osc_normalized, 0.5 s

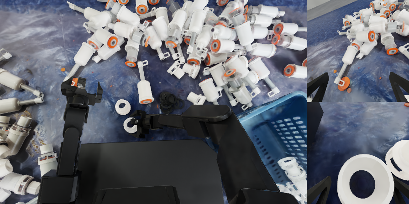R 283 55 44, 2 81 -58, 100 -2 0, 93. L 435 224 286, 92 0 -39, -12 -95 -29, 99. Camera 162 -11 955, 26 -6 -96, -4 -100 5

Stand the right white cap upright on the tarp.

[0.094, -0.350, 0.236, -0.317, 0.086, -0.115, -0.89, 0.000, 0.000, 0.000, 0.000, 0.000, 0.000, -0.99]
